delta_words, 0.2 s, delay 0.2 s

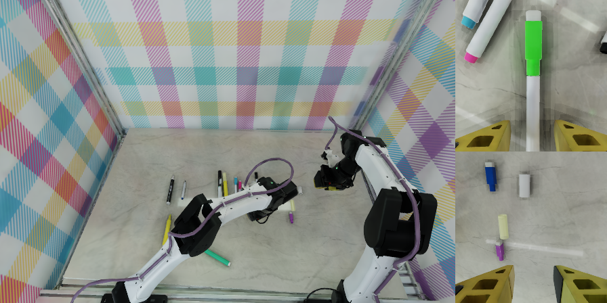R 323 740 438, -26 96 8, 96 26 -2, 28. L 90 852 402, -16 94 30, 89 0 46, 31. Camera 868, -1 77 63, 100 2 0

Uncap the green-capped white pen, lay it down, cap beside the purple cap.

R open 2 L left 1 down 2 tipaway 0 close 4
